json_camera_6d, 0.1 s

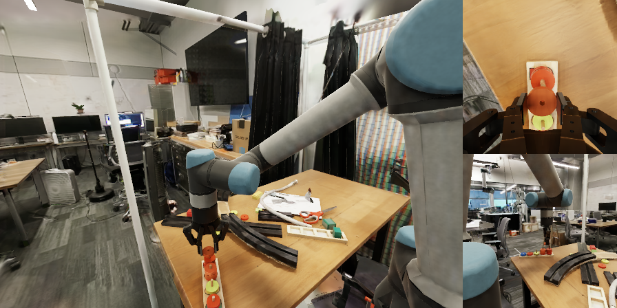R -71 286 570, 4 97 25, 98 -9 17, 34. Camera 512, -3 -97 -25
{"arm": {"position": [-0.071, 0.286, 0.570], "rotation": [-0.186, -0.241, 0.952, 0.982, -0.087, 0.170], "gripper": 0.034}}

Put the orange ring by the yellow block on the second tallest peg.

{"arm": {"position": [-0.063, 0.301, 0.550], "rotation": [-0.188, -0.246, 0.951, 0.982, -0.085, 0.172], "gripper": 0.020}}
